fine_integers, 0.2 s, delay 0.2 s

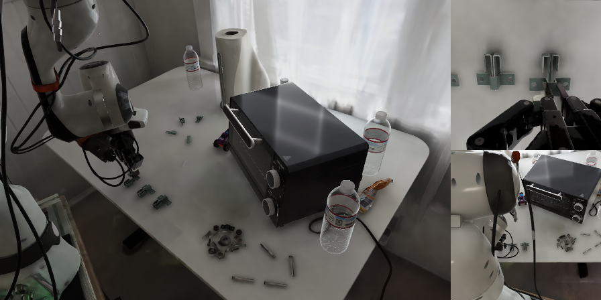R 260 226 35, 0 0 -100, -31 95 0, 11. Camera 190 -541 647, 35 70 -62, 86 -51 -9
26013,22560,3514,-4956,31019,-52,1077

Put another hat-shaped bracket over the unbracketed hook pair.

26002,22634,3095,-4936,30997,43,4
